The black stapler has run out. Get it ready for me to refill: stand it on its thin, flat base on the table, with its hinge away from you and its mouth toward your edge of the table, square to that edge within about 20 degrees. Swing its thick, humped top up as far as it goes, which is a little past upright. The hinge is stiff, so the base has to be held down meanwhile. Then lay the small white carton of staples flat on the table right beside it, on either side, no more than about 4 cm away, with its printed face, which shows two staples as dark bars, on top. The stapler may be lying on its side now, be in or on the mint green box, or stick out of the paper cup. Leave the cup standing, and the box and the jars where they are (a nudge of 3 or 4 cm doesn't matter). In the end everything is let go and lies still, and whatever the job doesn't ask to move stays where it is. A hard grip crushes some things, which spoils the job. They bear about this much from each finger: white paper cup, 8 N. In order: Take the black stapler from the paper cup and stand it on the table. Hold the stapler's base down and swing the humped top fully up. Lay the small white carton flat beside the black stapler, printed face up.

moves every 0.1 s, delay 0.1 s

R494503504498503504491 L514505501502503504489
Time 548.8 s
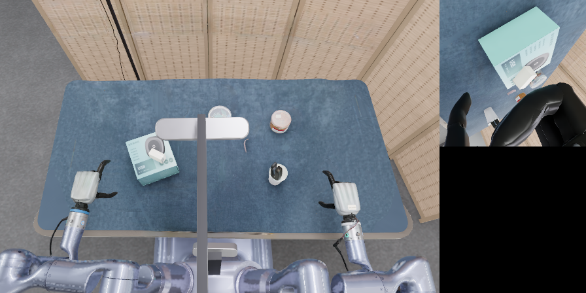C566 R593756324446568550506444583103e616692246 L402753333557565550483450585103e379686256

R488506508495506507491 L528510502503505508489
R484507510494506509500 L538511503504507509500
R490504507496504507500 L525507502503505505500
R491505507496504507491 L525507502502505505490
R488506509495506508491 L529510503503506509490
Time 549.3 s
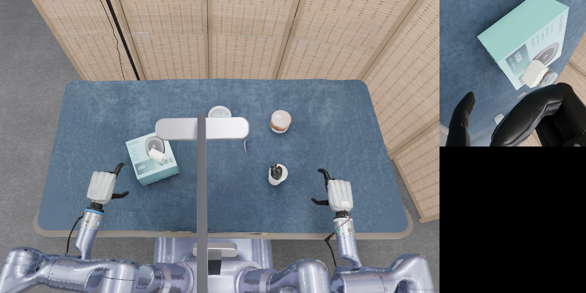C566 R588759327443565550520452585091e616693248 L414758334551570550498443582088e380693257

R484507510495507509500 L538512503504507508500
R489504507497504506500 L525508502503504505500
R490505507496504507491 L526507502502505505489
R488506509495506508491 L530509503503506508489
R484507510494507509500 L538511502504507508500
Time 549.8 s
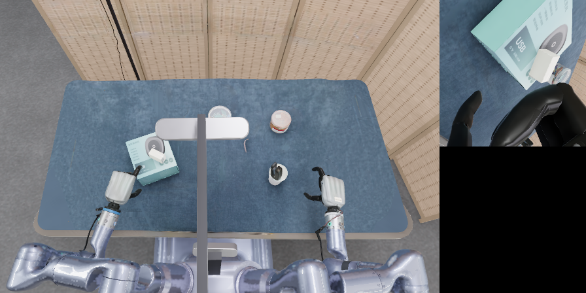C566 R582762332439561551534463586079e615697251 L429763335545574550514439578072e382700261

R489504507496504507500 L525507502503505505500
R489504507496504507491 L525507502502505505490
R488506509495506508491 L529510503504506509490
R483506511495506510500 L537512502504507509500
R490504507497504506500 L524508502502505506500
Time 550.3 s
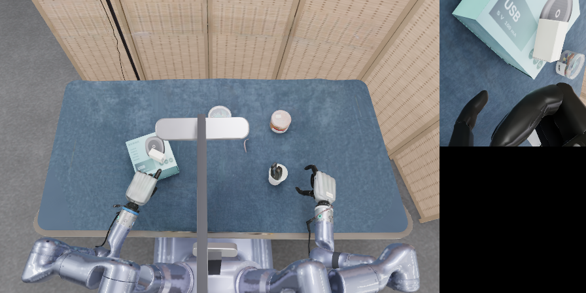C566 R576765336436557552547476585070e614701255 L444768336539577551531437571062e385708265

R489504507496505506491 L524507502502505505491
R488506508495506508491 L525508503503505507490
R486505509496505509500 L528509502503505507500
R490504507496505506500 L521507502503504506500
R490503507496505506492 L516506501501503504500
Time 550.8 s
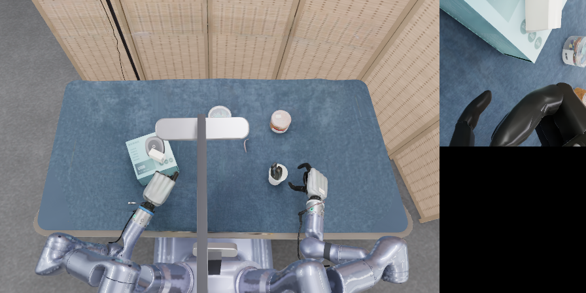C566 R571768340435553554557487582061e611705260 L456772336534579552543438566052e389714268

R490504507497505506492 L511504501501502503500
R491504506497504505500 L509503501
R492503505497503505500 L507502501501501501500
R494502505498503504500 L506502501501501502500
R495501503499502503500 L505501501
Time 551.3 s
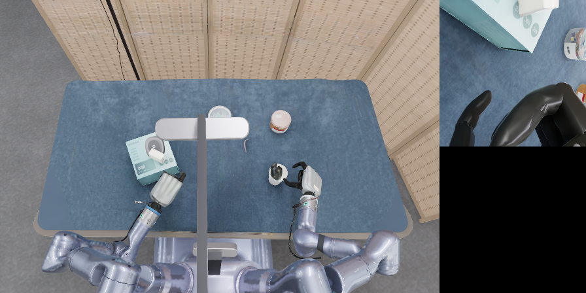C566 R567770342434550555563497578053e609708264 L460773337532579552547439563052e391716270

R495501503499502503500 L503501501
R495502504498502503500
R494502504498502503500
R497501503
hold
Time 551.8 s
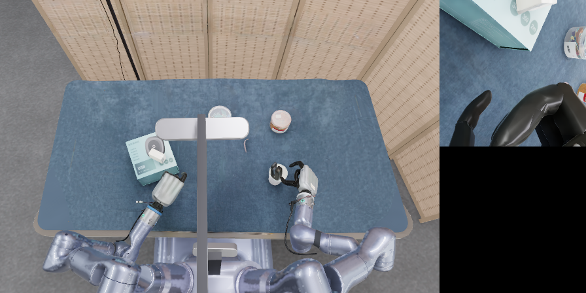C566 R565771344433548556565502576053e607710266 L461773337532579552547439563052e391717270

hold
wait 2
R493505501499500501500
R486510503499499502500
R484510504
R487508504499499502500
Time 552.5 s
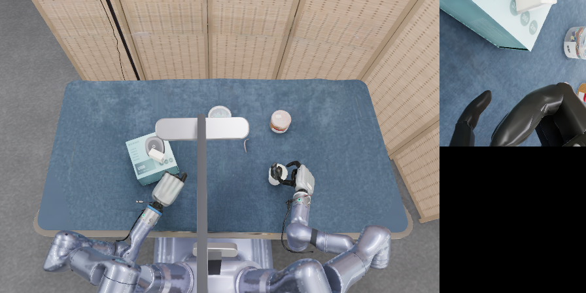C566 R561773345432548555565504576053e605712268 L461773337532579552548439563052e391717270

R492505503
R496503502
R497501501500500500460
R498500500500500500460
R500500500500500500475
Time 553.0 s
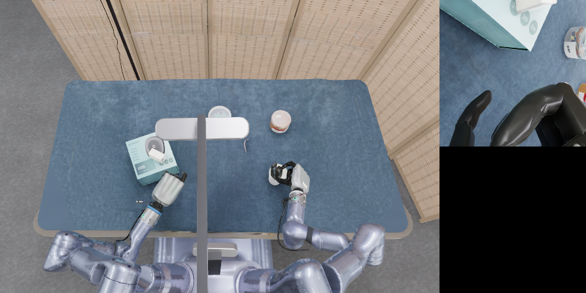C566 R559775346431548555564505576026e604714270 L461773337532579552548439563052e391717270

R500500500500500500479
R500500500500500500479
R500500500500500500479
R500481500501497499490
R500461500502494497490
R500455503504491495490
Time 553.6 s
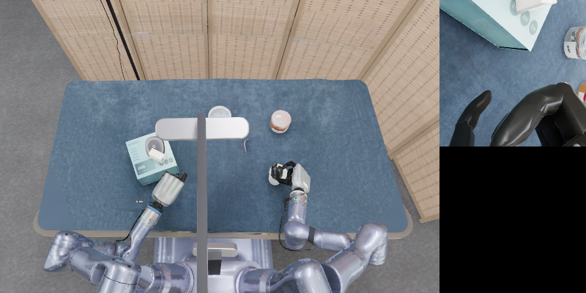C566 R558768345430549552561503579025e606709269 L461773337532579552548439563052e391717270

R501461502505488493490
R499467501505485492490
R499469501505483491490
R499477500504486492490
R499483500503490494490
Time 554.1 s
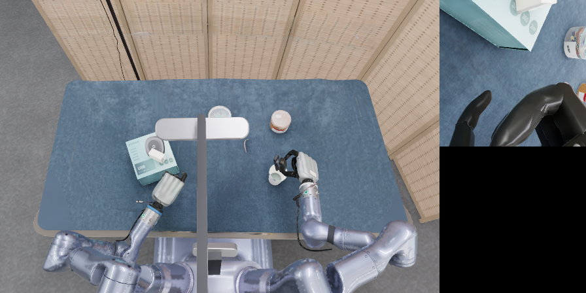C566 R559751347426555539540489591025e612691267 L461773337532579552548439563052e391717270

R498492499501495497490
R500497499
hold
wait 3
R486502494502493497490 L505503493502504505500
R473505489504486493490 L510507487504506509500
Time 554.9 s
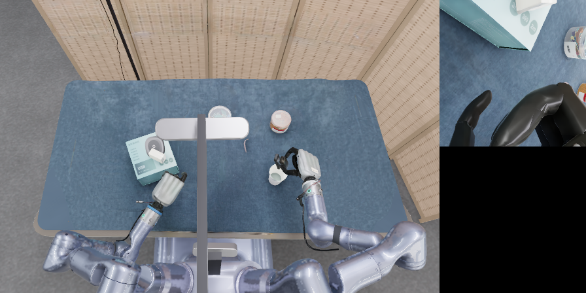C566 R557749346426558535532485593025e612686266 L461774336531579553550439562052e392717270

R465507485504482492490 L513509483504508511500
R466507486505482491490 L513509483504508511500
R467506487505482491490 L513509484504507511500
R468507487504483492490 L514509484504507511500
R472507489505483491490 L514509483504508511500
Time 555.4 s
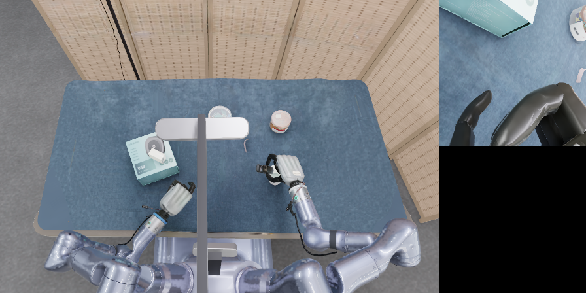C566 R540753339428568516499476597025e611689269 L467779328521580556569447549052e393719270

R475507490505483491490 L514509482504508510500
R479507492504483491490 L514509483504507510500
R481508492504483490490 L514509483504507511500
R484508493505483490490 L514509483504507511500
R483508493505482490490 L513509483504507510500
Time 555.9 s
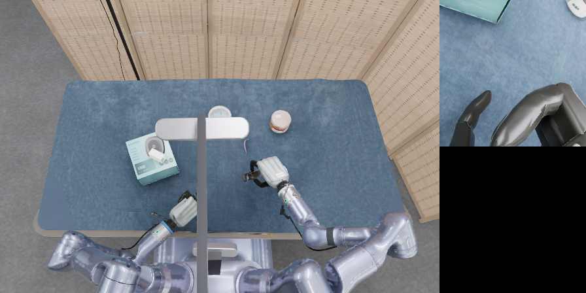C566 R529757335438578501466472590025e609687274 L474783320512578561584459535052e394721270

R484508493505483490490 L513509483504507510500
R483507493505483490490 L513509483504508510500
R483508493504483490490 L514509482503508510500
R483507493504483490490 L513509483504507511500
R484507493505483490490 L513509483504507511500
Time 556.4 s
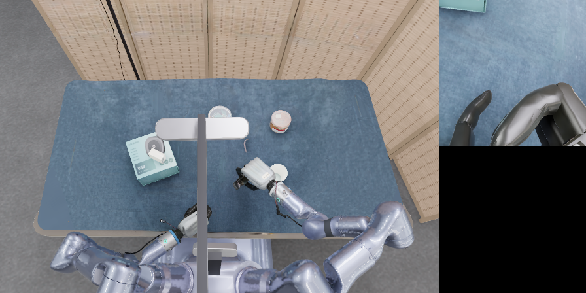C566 R521760332454588491436474573025e605683279 L480787312506574567595474520052e395723269

R484508493505483490490 L513510483503507510500
R483509492504483490490 L513509483503507510500
R481510492504483491490 L513509482503506511500
R477513490505482491490 L512509483503506510500
R475516489505482490490 L512509484503506509500
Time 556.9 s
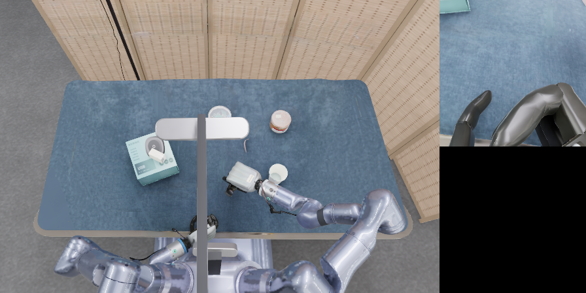C566 R511765328473596488414482548025e598681288 L486792304500569573600493506052e397726267

R472518487505483490490 L508507489502504507500
R472518488505483490490 L506505491500502504500
R472519487503484491490 L502502496
R473519488505483491490
R473519487505484491490
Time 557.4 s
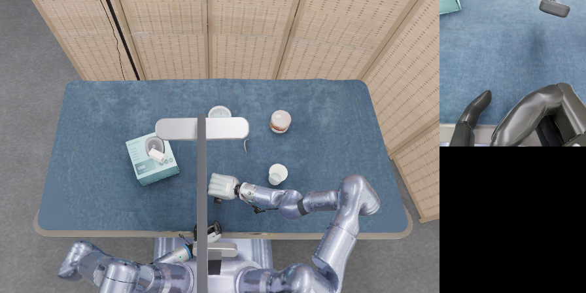C566 R497774322494599491402496518025e586683298 L488794300499567574600500502052e398728265

R474519487504484491490
R480520490503488493490
R486521493504491495490
R493522492503496497490
R497520492503499499490
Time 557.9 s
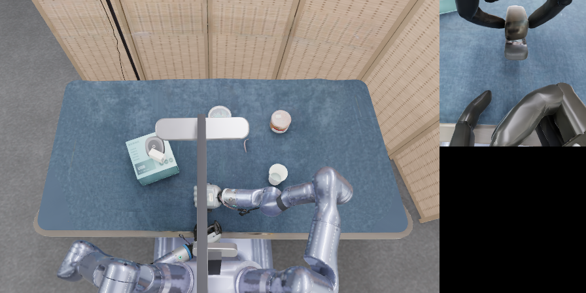C566 R489784318507600500400507499025e574687304 L489794300499567574600500502052e398728265

R499514494502501500490
R500510496500501500490
R501510495
R501510495
R502510495
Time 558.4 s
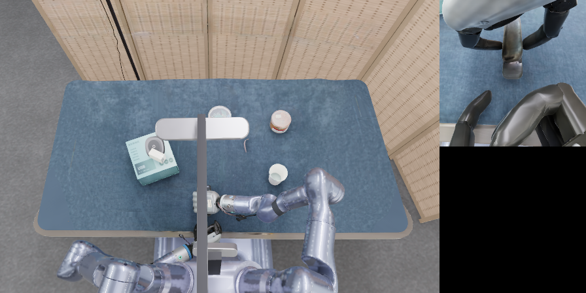C566 R488789316506600502400506499025e571691305 L489794300498567574600500502052e398728265

R502509496498501500490
R502509496496501500490
R502509497496500499490
R502507498
R502504499
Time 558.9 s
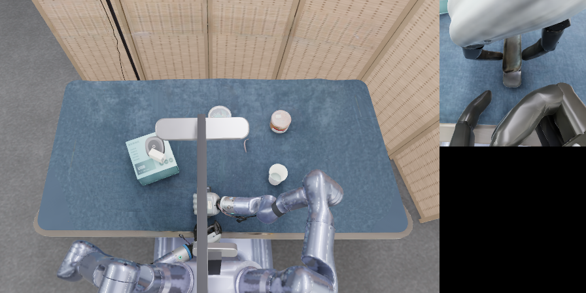C566 R488792314506600498400506499025e571694304 L489794300498567574600500502052e398728265

R502503499
R502503499
R501503499
R501502499
R502502499
R502501500
R501501500
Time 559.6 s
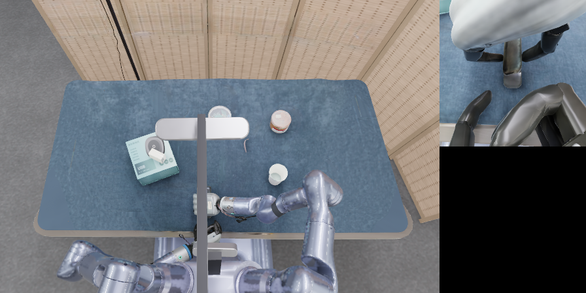C566 R488793314506600497400506499025e571695304 L489794300499567574600500502052e398728265

hold
hold
R501501500 L500504506500499500494
R501501500 L500508512500499500494
R500501500 L500509513500498500500
L500506510
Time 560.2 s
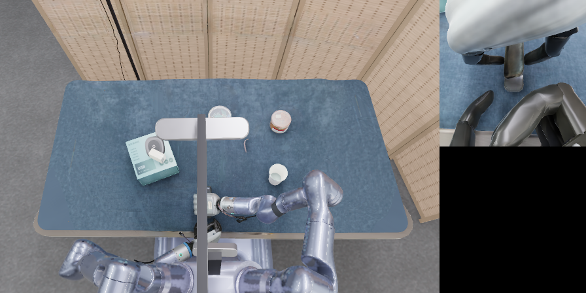C566 R488793314506600497400506499025e571695304 L488797304497567574600500504046e399728266

R500501500 L500505508
L500504508
R500502500 L501503507
L501503507500499500500
L500503505
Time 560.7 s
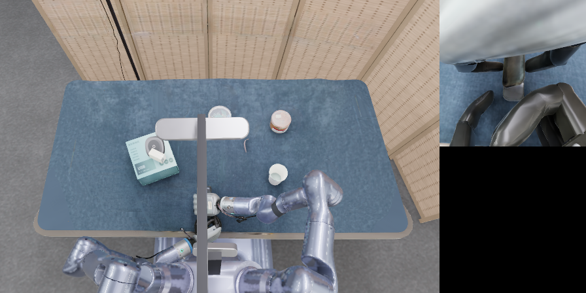C566 R488793314506600497400506499025e571695304 L488798307496567574600500505046e401729267

L500502505
L500502505
L500501504501500500460
L500501501500500500460
R501502500 L501500501500500500478
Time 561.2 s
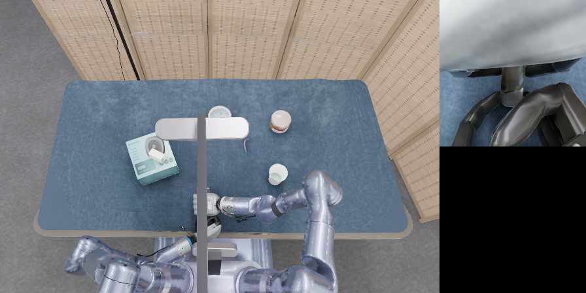C566 R488793314506600497400506499025e571695304 L488799309496567574600500506027e401730268

R501502500 L501500500500501500478
R501502500 L501500500500500500478
R501502499
R501502499
R501502499
R501502499
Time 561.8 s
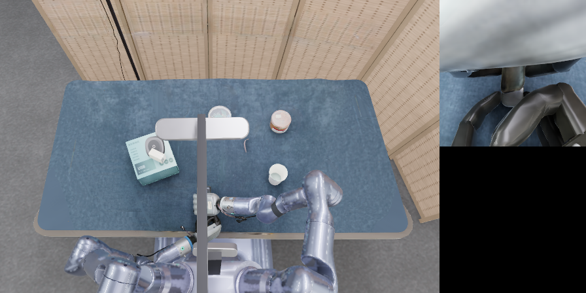C566 R488793314506600497400506499025e571694304 L488799309496567574600500506027e401730268

R501502499
R501502499
R501502499
R501502499
R501502499
R501502499
R501502499
R501502499
R501502499
R501496501498500500490
R501490502496500500490
R500482507496500500490
R497476511497499500490 L498501502
R496475516497498500490 L497502502
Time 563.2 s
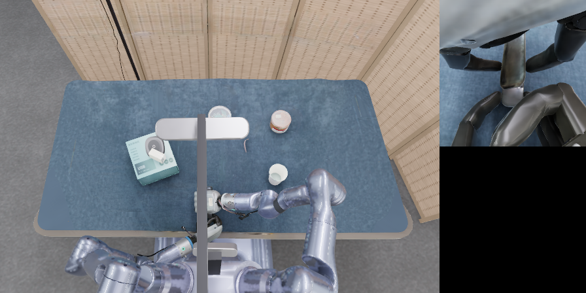C566 R489788315507599487400507501025e570689305 L489799308497567574600500505027e401730268

R496476519498498500490 L497502501
R496478522500497500490 L498501500
R497480524498497500490
R498483526498497500490
R498486526499497500490 L502500498
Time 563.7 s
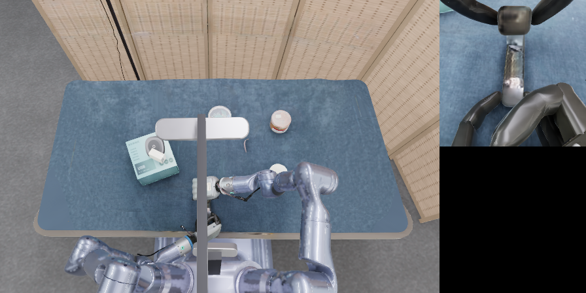C566 R488779324507597477400507500025e559676307 L488799309495567574600500506027e401730268

R498490525497498500490 L502500498
R498493524496498500490
R498497514
R498500509499497500490
R497500509497498500490
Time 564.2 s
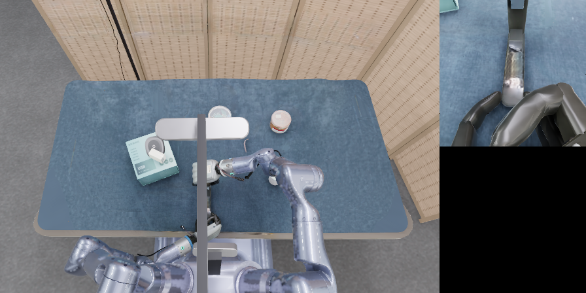C566 R488776335507596471400507499025e551676307 L488799309496567574600500506027e401730268

R497500509498498500490
R497500506498498500490
R497500504
R497500504498498501490
R497500504497499501490
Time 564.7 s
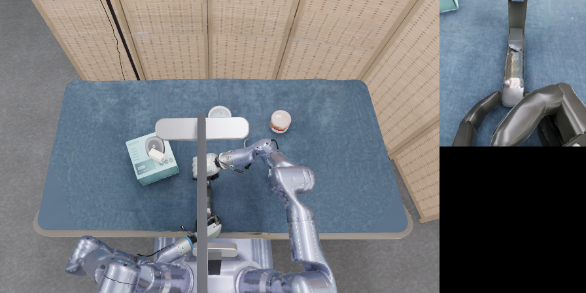C566 R488777340509594468400509499025e548681307 L488799309496567574600500506027e401730268

R496501504
R496501504
R497500503
R498500502
R498500501 L499502499
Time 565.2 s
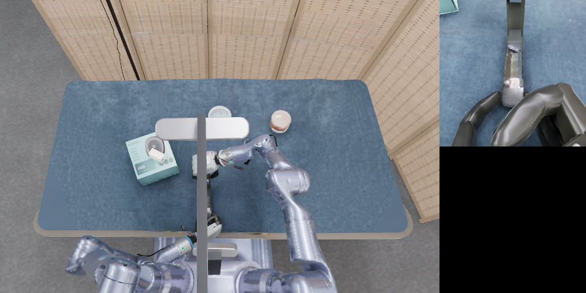C566 R488777341508594466400508497025e546685308 L489799309496566575600500506027e401730268

R498500501 L499502499
R498500501 L499502499
R498500501 L499502499
R498500501 L499502499
R498500501 L499502499
R498500501 L499502499
R498500501 L499502499
R498500501 L499502499
R498500501 L499502500
R498500501 L499502499
R498500501500500500521 L499502499499500500522
R498500501500500500521 L499502499499500500522
R498500501500500501517 L499502499499500500518
R498499498499499501505 L498499504501499500505
R499499498 L498499504
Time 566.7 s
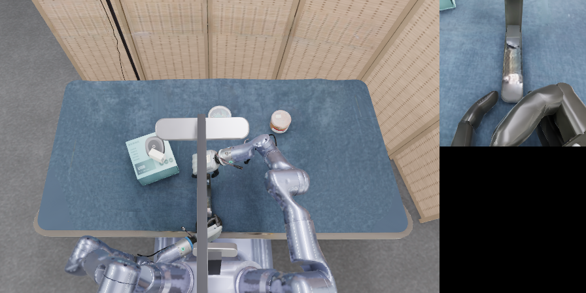C566 R487777342508594467400508498035e546686307 L489799308497567574600500505038e401730268

R499499498 L498499504
L498499502
R499483505499500500505 L496485498499498499500
R498465512499501500505 L494471493498496499500
R500463515498504502507 L487468504496491496500
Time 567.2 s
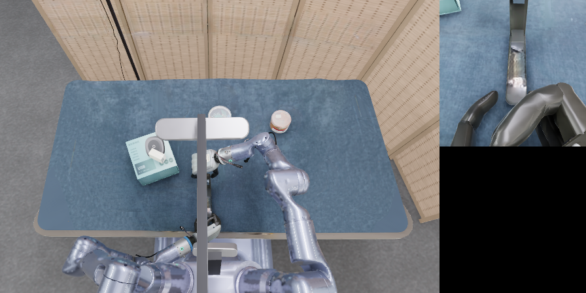C566 R487771343507593464400507499036e546685308 L488793307495567574600500507038e399727267

R504473510494506503507 L479474517493487495500
R508486504491508504510 L476478525494486496505
R509493502491509504509 L478481524494487495505
R509496500491509503506 L481485521495489496500
R507494501492509504508 L481485522495489496500
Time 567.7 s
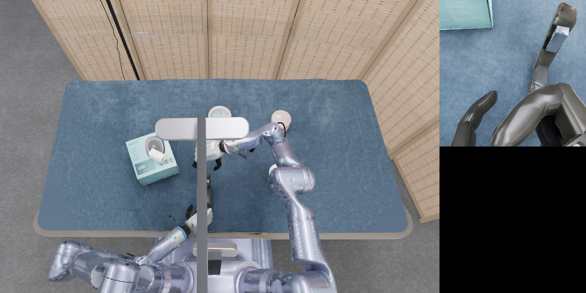C566 R490763346496587452401502512043e550683308 L477783318485576563595494530039e392720265

R508494501491510505508 L480483523494488496500
R508495501491509504507 L482483522495489497500
R508495501491509504509 L483484521495490496505
R507494501491509504509 L481484523495489496505
R507494501491509504506 L481483523496489496500
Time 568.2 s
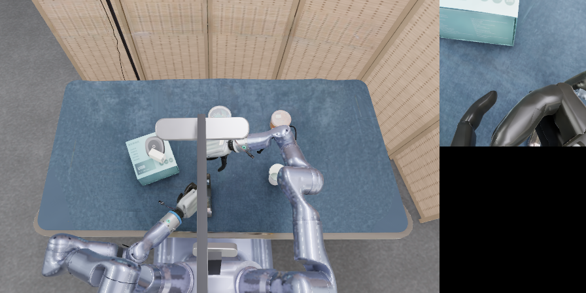C566 R493761345481578440404498528051e555683308 L467776329478583551587493549041e389713269

R507494501491509504509 L482483521495489496500
R508494501491510505509 L480483523494488496500
R508495502492509504506 L482484522495489496500
R508495502491510504509 L482485522495489496505
R509494502490510504509 L481485523495489496505
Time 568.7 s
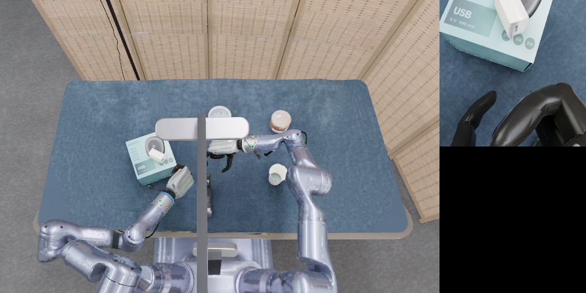C566 R497758345465565433410497543058e561683307 L457769341475590537574493567042e389703277

R508495502491509504506 L483486522496490497500
R508495502492509504509 L482490522495489497500
R509495501490511504509 L479492525494488496500
R508495502492510503506 L482493522496490497500
R507495502492509504508 L485495519496492497500
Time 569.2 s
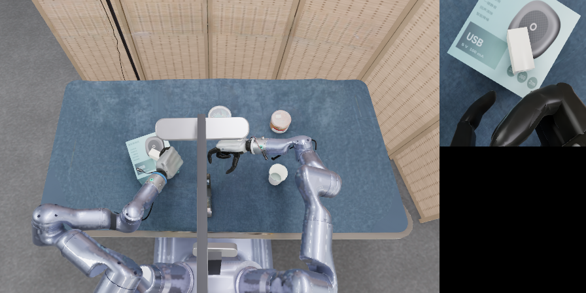C566 R501756345450551430419500558065e566682306 L447764353475594523559496581042e390691284

R507494502492508504508 L487497517495492497500
R508496502493508503507 L486495517497492498500
R505497502495506502505 L493497511498495498500
R507496502493508503509 L494498509498496499500
R508494502491509504508 L495498508498496499500
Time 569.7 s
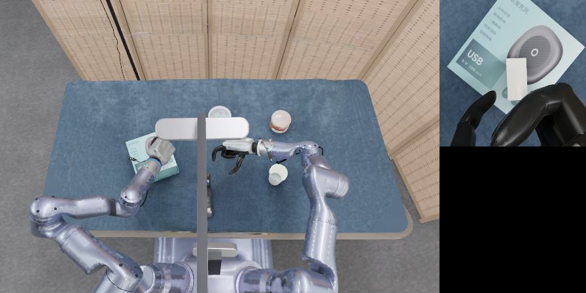C566 R504754344438538431426503568072e570681305 L441764360476596513548500588043e392684288

R509496502491509504506 L495498507499497499500
R507496502493508503508 L498499503
R507496501493508503508
R507495503492508503506 L502499500
R505497502495506502505 L502499500
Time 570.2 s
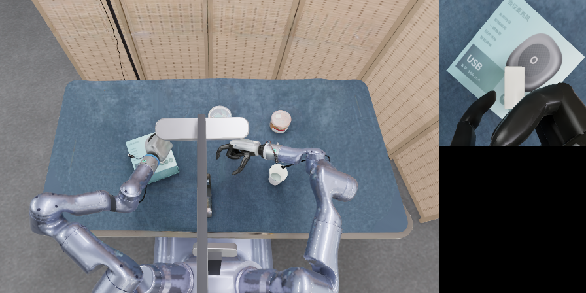C566 R507752344427524436436509577077e574679304 L439763361477597512545500589043e393683289

R505498502497505502506 L501499500
R505497502496505502506
R503498502497503501500
R501499502
hold
